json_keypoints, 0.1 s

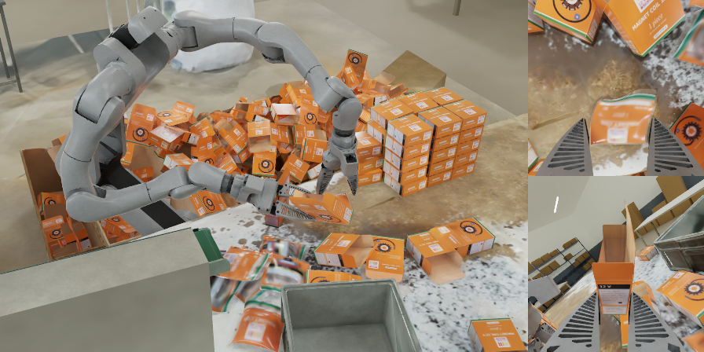R 550 -83 190, 97 13 -19, -1 -80 -60, 51. L 568 126 104, -5 8 -100, -84 -55 0, 106. Camera 908 -1462 1270, -28 78 -56, 94 34 0
{"right": {"points": [433.4, -98.4, 211.9, 550.7, -54.6, 211.0, 550.0, -111.5, 168.3]}, "left": {"points": [574.3, 117.2, 223.4, 515.5, 92.1, 104.0, 620.8, 160.7, 103.8]}}

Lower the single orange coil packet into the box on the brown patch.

{"right": {"points": [433.5, -98.4, 212.2, 550.7, -56.2, 209.8, 550.0, -109.9, 169.5]}, "left": {"points": [574.9, 116.6, 224.9, 514.9, 94.6, 105.5, 621.4, 161.1, 105.8]}}
